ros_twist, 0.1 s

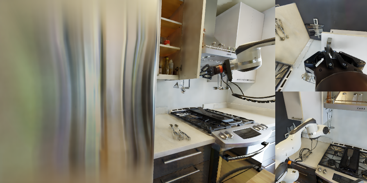R 470 -34 536, 57 77 -28, 11 27 96, 17. Camera -61 706 444, 94 -34 -9, -33 -94 2

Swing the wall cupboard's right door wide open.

twist: {linear: {x: -0.007, y: -0.101, z: 0.001}, angular: {x: -0.02, y: -0.05, z: 0.27}}
gripper: {position: 0.000}
